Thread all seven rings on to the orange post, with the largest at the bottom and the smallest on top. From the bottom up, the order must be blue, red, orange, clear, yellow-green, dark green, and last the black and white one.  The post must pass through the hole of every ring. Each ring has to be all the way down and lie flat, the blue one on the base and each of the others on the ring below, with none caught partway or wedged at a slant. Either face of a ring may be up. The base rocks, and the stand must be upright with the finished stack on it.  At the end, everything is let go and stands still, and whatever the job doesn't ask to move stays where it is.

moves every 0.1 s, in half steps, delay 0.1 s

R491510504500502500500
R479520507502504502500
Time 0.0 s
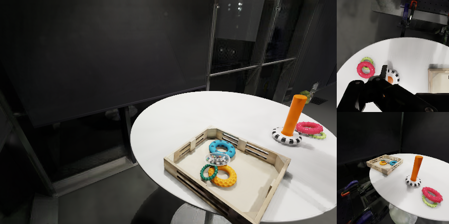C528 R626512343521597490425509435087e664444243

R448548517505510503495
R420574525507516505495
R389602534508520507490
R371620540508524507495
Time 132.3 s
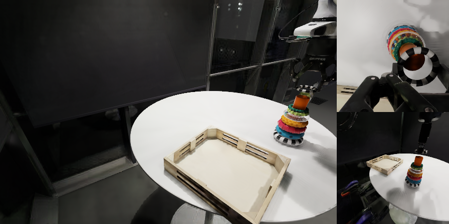C528 R621557385503600500577498437061e650446279

R495538503500496508490
R495526505502496508490
R495518505504496507490
R495512505504496507490
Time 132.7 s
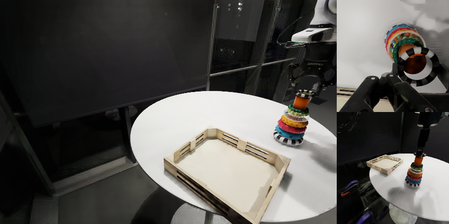C528 R621561385503600498577497437061e649447281

R495510505504496507490
R495510505504496507490
R497510503504496507490
R498508500
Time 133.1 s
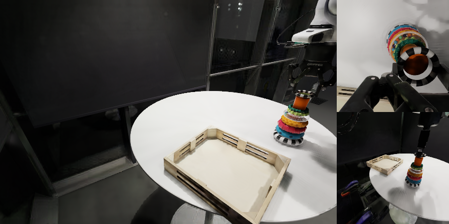C528 R620562385501600500578499438061e649447281

R498504498
R496500499
R496498499
R496498499
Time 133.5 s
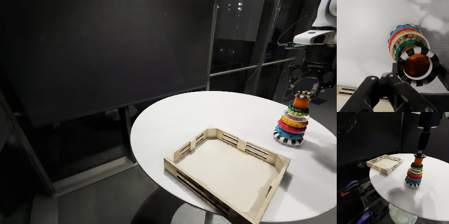C528 R620563386499600500579501438061e650447281

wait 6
R500504500
R500512500
R500518500
R502522502
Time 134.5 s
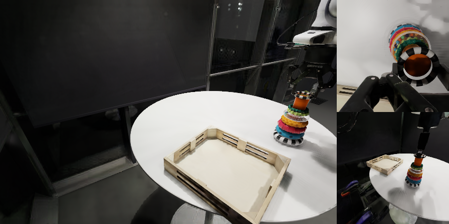C528 R620563386499600501579501439061e650447281

R500520502
R501516504
R499512504
R499510504
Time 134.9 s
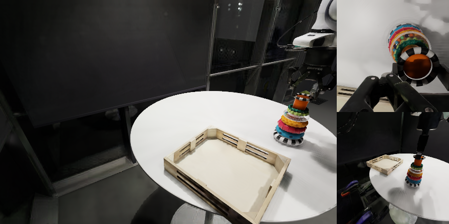C528 R620565385499600501579501439061e650447281

R499508504
R501508504
R501506504
R501502504
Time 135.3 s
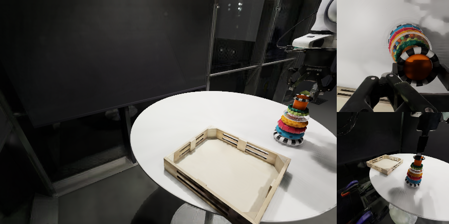C528 R620566385499600501579501439061e649447282

hold
R501498504
R501496504
R501496504
R501496504
hold
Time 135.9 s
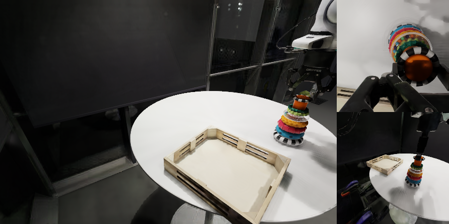C528 R620566386499600501579501439061e649447282

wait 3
R502510498
R502522498
R500534498
R500544500
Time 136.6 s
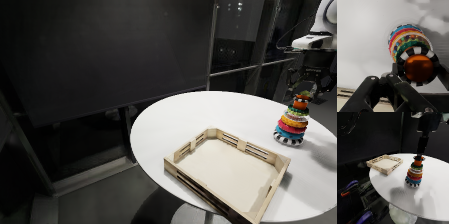C528 R620567386499600500579501438061e649447283

R500540500
R502536498
R501522496
R501512496
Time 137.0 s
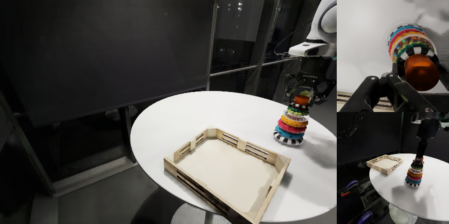C528 R620572386499600499579500438061e649449286

R503506495502500500517
R503502495502500500517
R503502495502500500517
R501502494502500500510
